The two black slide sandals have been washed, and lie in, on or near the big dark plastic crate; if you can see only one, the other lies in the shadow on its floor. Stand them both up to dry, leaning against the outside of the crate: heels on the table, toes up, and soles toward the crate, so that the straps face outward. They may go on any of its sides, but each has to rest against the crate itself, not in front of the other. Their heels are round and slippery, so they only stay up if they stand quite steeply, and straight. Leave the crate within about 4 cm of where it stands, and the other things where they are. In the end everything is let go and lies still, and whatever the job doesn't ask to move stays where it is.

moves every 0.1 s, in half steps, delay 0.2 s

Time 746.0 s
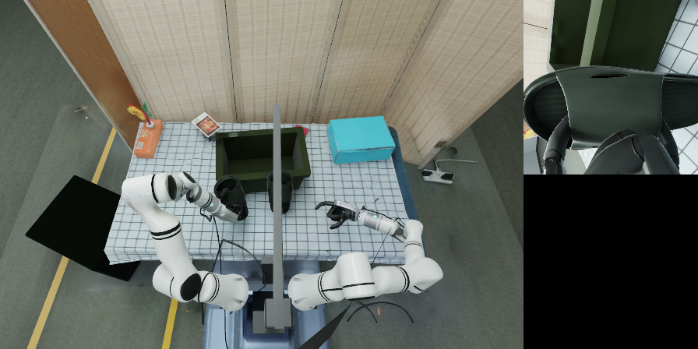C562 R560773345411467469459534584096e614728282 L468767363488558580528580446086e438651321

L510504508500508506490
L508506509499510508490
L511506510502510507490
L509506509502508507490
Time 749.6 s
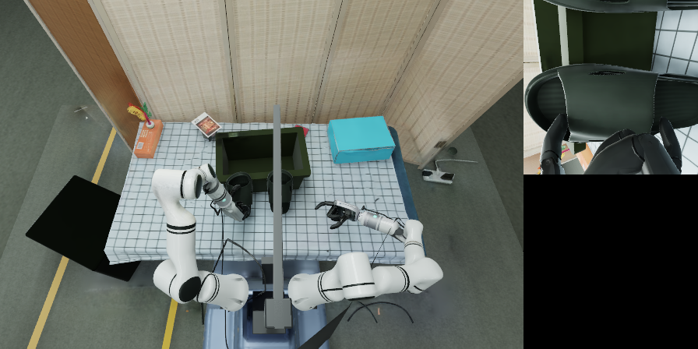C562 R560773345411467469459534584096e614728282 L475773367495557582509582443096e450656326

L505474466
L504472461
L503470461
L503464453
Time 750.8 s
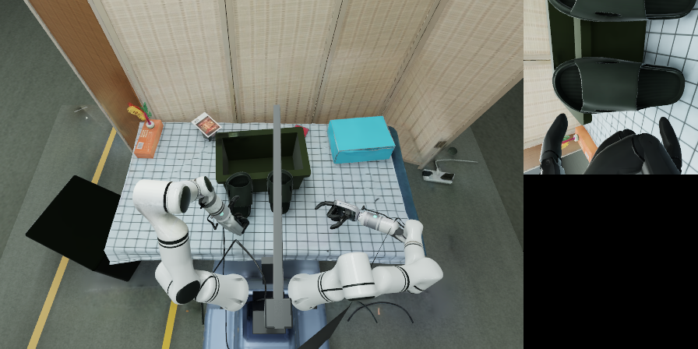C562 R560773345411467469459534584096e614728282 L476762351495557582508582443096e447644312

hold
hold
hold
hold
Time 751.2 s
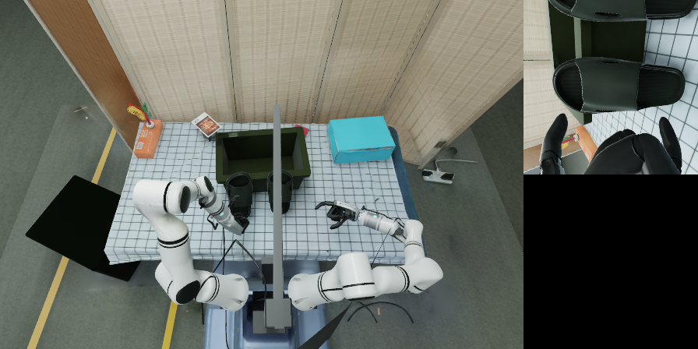C562 R560773345411467469459534584096e614728282 L476762351495557582508582443096e447644312

hold
hold
hold
hold
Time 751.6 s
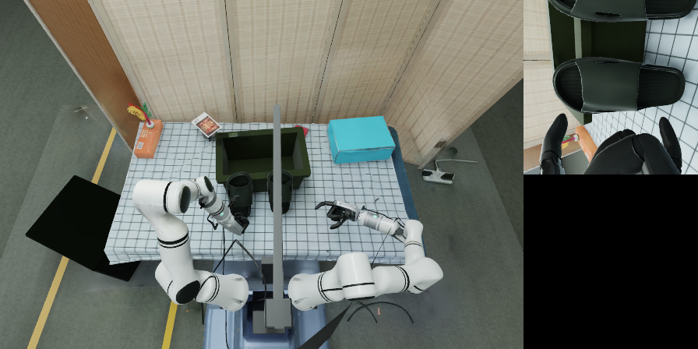C562 R560773345411467469459534584096e614728282 L476762351495557582508582443096e447644312

done
